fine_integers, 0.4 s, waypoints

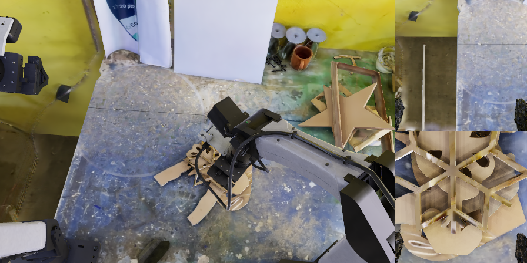R 237 -88 73, 10 10 -99, 83 -56 3, 94. L 279 347 331, 51 -2 -86, -1 -100 1, 94. Camera -79 -32 834, 47 4 -88, 9 -100 0
23723,-8808,7315,-27328,-14477,-2162,9400,27925,34677,33092,30151,-139,8213,9400

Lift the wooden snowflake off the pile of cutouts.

23008,-8852,4406,-27626,-14597,-599,9400,27923,34676,33094,30150,-140,8213,9400
